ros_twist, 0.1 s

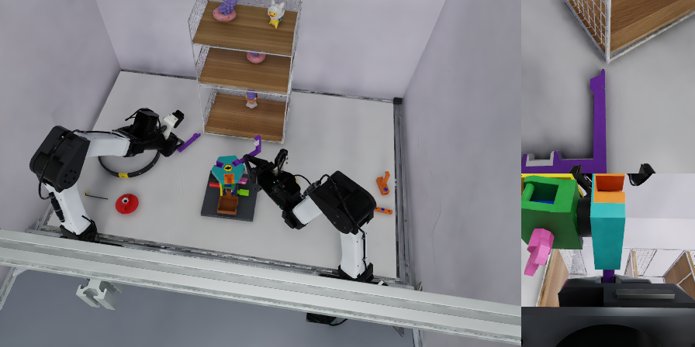R 309 -42 167, 68 73 1, -2 1 100, 12. L 410 219 75, 61 -39 -69, -55 -83 -1, 33. Camera -390 -180 1202, 53 7 -84, 15 -99 1

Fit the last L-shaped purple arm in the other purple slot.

right_twist: {linear: {x: 0.004, y: 0.002, z: 0.001}, angular: {x: 0.04, y: 0.05, z: 0.02}}
right_gripper: {position: 0.000}
left_twist: {linear: {x: 0.011, y: 0.006, z: -0.024}, angular: {x: 0.02, y: 0.01, z: 0.04}}
left_gripper: {position: 0.034}
